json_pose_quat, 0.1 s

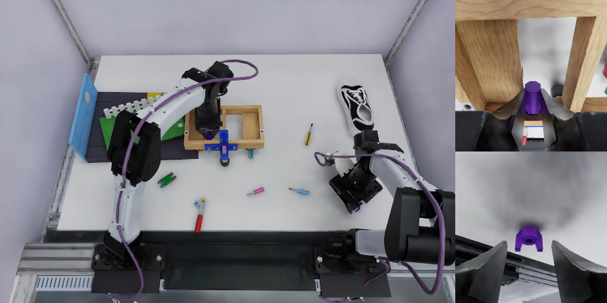R 155 -343 32, 0 1 -100, 57 -82 -1, 56. L 366 92 82, 21 1 -98, 1 -100 0, 18. Camera -181 12 955, 48 2 -88, 1 -100 -2
{"right": {"position": [0.155, -0.343, 0.032], "rotation": [0.003, -0.954, -0.301, 0.001], "gripper": 0.056}, "left": {"position": [0.366, 0.092, 0.082], "rotation": [0.002, -0.994, -0.007, -0.106], "gripper": 0.018}}

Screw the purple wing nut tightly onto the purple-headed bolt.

{"right": {"position": [0.151, -0.344, 0.022], "rotation": [0.000, -0.957, -0.291, 0.004], "gripper": 0.057}, "left": {"gripper": 0.003}}
